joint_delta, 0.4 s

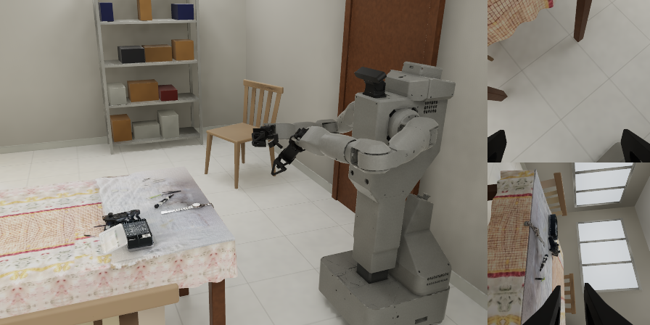R joints 25 -58 -25 110 15 44 14, 511 -395 163, 65 76 -1, 7 -5 100, 19. L joints 91 33 -95 -116 128 36 -53, 526 -97 122, 43 -39 -81, -67 -74 0, 89. Torso joints -512. Base. Camera 1380 1693 879, -34 -88 -34, -93 36 0

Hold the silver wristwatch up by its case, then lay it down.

R500500500500500500500501 B514495505
